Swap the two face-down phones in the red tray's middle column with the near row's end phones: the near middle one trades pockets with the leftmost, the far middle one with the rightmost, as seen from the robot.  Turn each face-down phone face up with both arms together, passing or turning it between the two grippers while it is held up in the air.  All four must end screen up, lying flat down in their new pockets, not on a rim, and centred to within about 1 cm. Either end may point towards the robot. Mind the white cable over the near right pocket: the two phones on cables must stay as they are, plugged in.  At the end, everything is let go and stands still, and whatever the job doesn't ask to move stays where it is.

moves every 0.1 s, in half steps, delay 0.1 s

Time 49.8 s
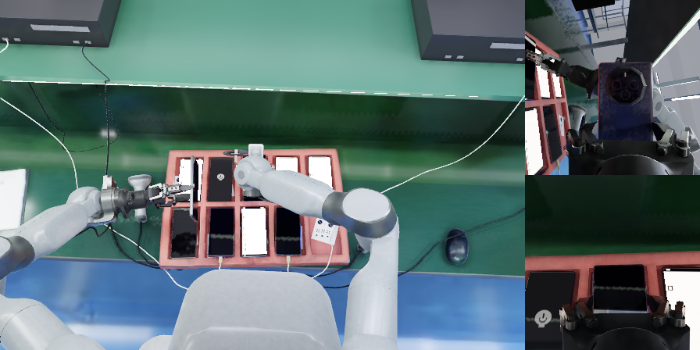C562 R499820426498585552600501503078e563713334 L463766377599495517498401483077e370711303

R498522490
R498514490496500500514
R498512490
R498510490
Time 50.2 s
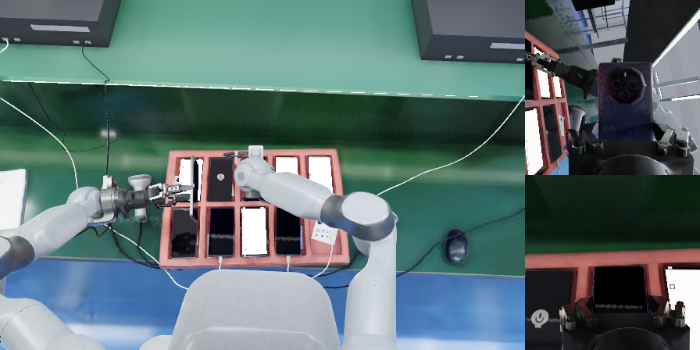C562 R499822425498586552600501503081e563716334 L463766377599495517498401483077e370711303

R500506496500500500495
R500506496500500500494
R500506496
hold
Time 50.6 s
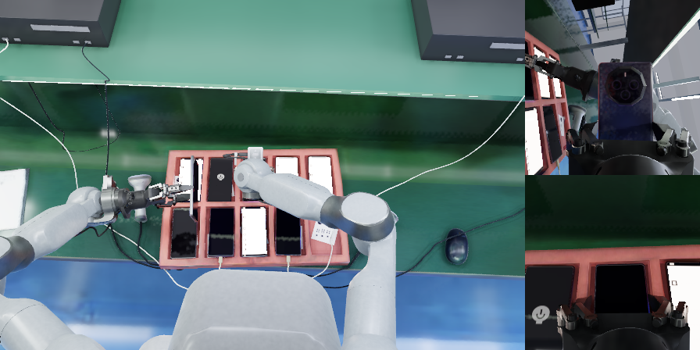C562 R499823425498586551600501503082e563717334 L463766377599495517498401483077e370711303

hold
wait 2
R500494500
R500488500
R500472500
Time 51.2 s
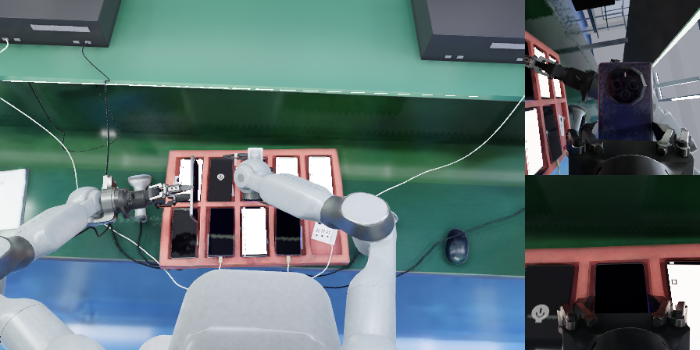C562 R499823424498586551600501503081e563716334 L463766377599495517498401483077e370711303

R500458502
R498444500498496508500
R496438496495494514500
R500438494493492524500e571482482
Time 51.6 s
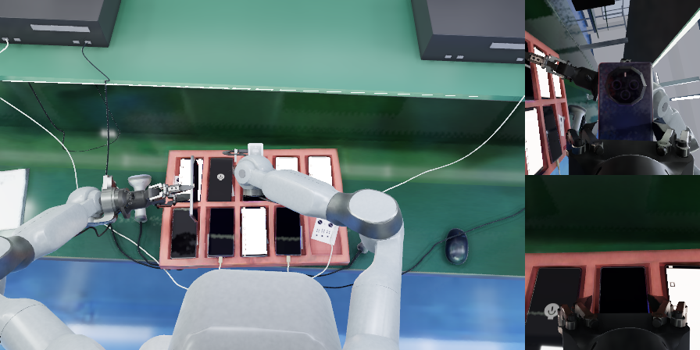C562 R498816423494587549600504505081e568713333 L463766377599495517498401483077e370711303

R496438492494488532500e581486476
R501442486492490534508
R503444482492490532508
R495440478492488534506
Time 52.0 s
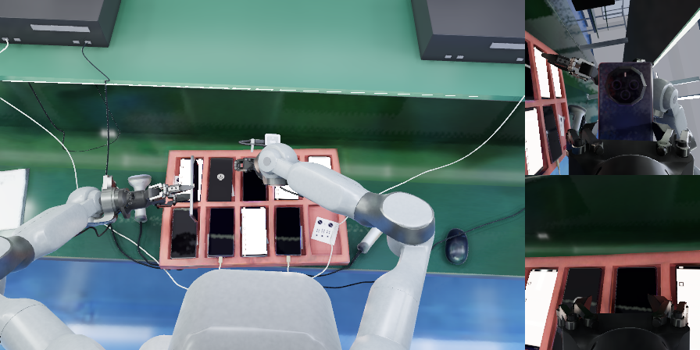C562 R495805419470586543596527513085e581709330 L463766377599495517498401483077e370711303

R493442472492488534500
R493442472492490532500e551474475
R490444468492488532500e543472478
R488446469492488532500
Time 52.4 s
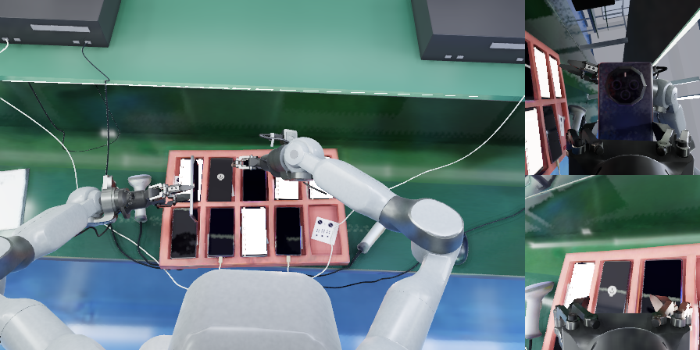C562 R490793413446577533584551519088e592707324 L463766377599495517498401483077e370711303

R488450467492488532500
R482450465492488532500
R482452465492488532500e517484489
R478454465492488532500e510480496
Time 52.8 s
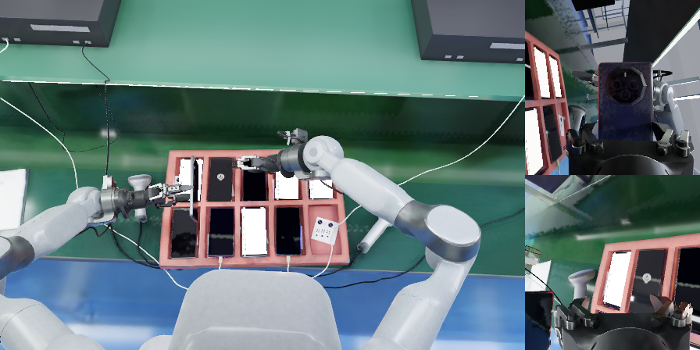C562 R485782404425563522566571523088e598706321 L463766377599495517498401483077e370711303

R482460467492488530500
R476462467490488531500
R474468469490488533500
R469468474492488532500e479500515
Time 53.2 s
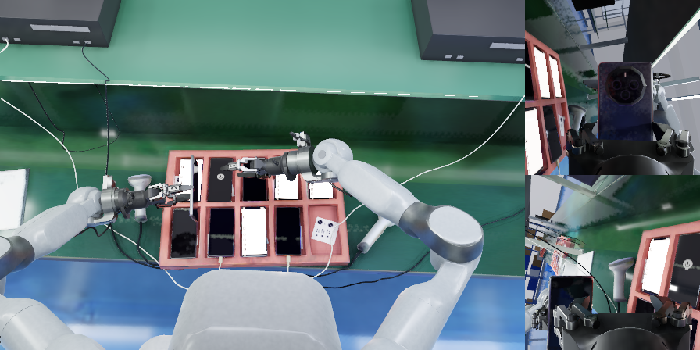C562 R479773396411544510545586524088e598705320 L463766377599495517498401483077e370711303

R467472472490488533500e469494524
R467480476491486528500
R471484483493488524500
R475494489495492518500
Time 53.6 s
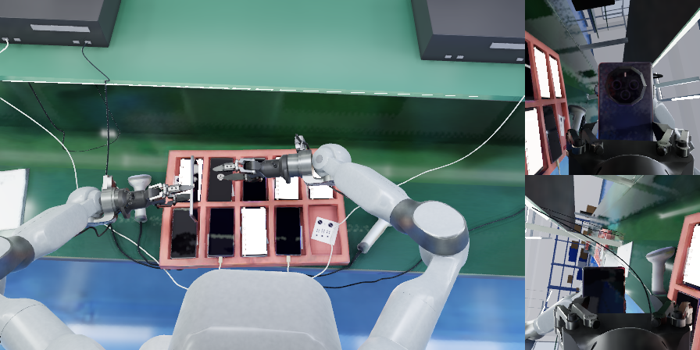C562 R472766391402522500521596521088e593707324 L463766377599495517498401483077e370711303

R478498491495494512500
R480498493497494510500e463492522
R482498495496494508500e463490522
R484498499498496506500
